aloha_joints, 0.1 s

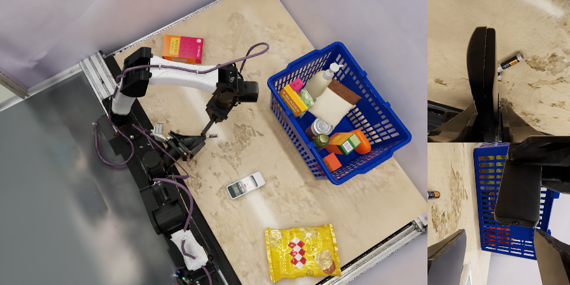R joints 85 126 48 70 69 -81, 204 64 84, 96 27 -7, 7 1 100, 63. L joints -32 114 97 -76 -3 -56, 287 105 102, -3 7 -100, 41 -91 -7, 15. Camera 104 -206 1184, 12 21 -97, 86 -51 -1
[-0.550, 1.990, 1.698, -1.327, -0.050, -0.973, 0.17, 1.485, 2.202, 0.834, 1.220, 1.198, -1.420, 0.71]

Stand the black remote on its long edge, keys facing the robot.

[-0.503, 1.980, 1.657, -1.299, -0.058, -0.692, 0.00, 1.464, 1.939, 0.787, 0.660, 1.093, -1.010, 0.71]
